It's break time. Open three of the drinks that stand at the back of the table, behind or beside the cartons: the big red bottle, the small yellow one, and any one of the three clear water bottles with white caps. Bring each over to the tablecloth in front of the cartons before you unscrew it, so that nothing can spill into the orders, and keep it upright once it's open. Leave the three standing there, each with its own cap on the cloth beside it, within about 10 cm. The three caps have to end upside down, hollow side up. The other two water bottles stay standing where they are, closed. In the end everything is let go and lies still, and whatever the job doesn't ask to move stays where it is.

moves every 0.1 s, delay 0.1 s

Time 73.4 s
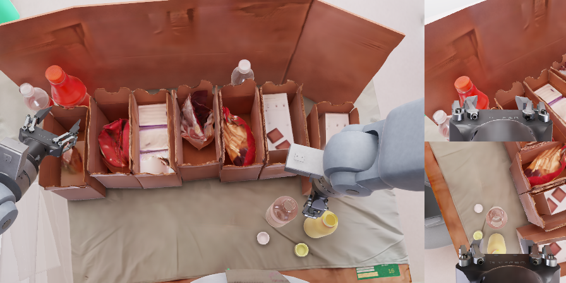C572 R553717290500600501527500596065e591559282 L417713338514559580592523467067e374611215

L483497516501484490500
L484499517501484490500
L484500518500484490500
L485502520500487492500
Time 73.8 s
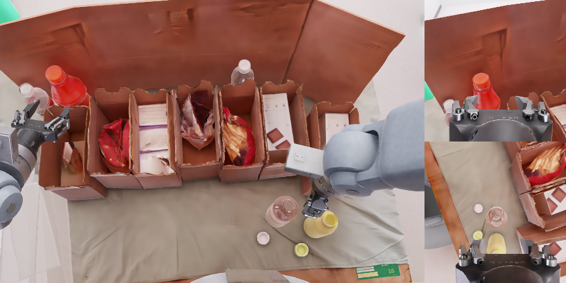C572 R553717290500600501527500596065e591559282 L410712344504558582599508490067e373614219

L487502520501490494500
L490502515501493496500
L493502513501497499500
L496503512
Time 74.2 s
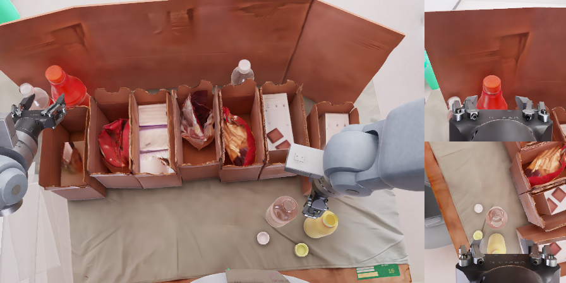C572 R553717290500600501527500596065e591559282 L406714351498558582600500503067e373617224

L496503511
L497502509
L497501507
L498501507
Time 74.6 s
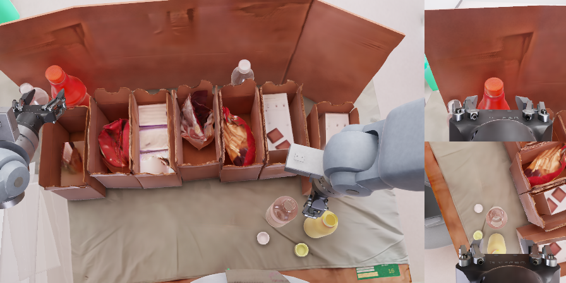C572 R553717290500600501527500596065e591559282 L405716354497557582600501503067e374619228

L498501507
L499501507
L498500506
L499499504
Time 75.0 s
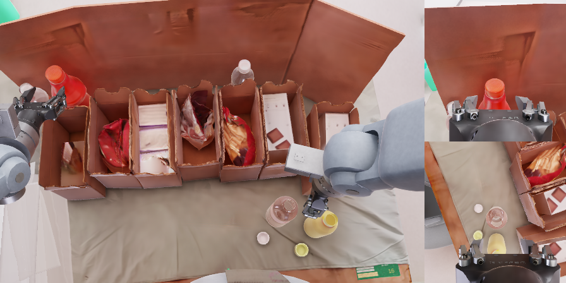C572 R553717290500600501527500596065e591559282 L404717356497557582600501503067e374620229

L499498502
L500498502
L500498501
L500498501
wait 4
L500503505
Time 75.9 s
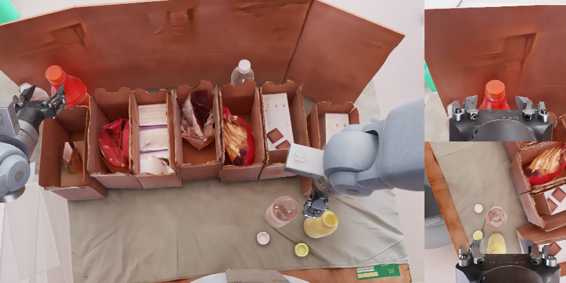C572 R553717290500600501527500596065e591559282 L404717357497557582600501503067e374620230

L500506510
L499511516
L497513520
L496514519
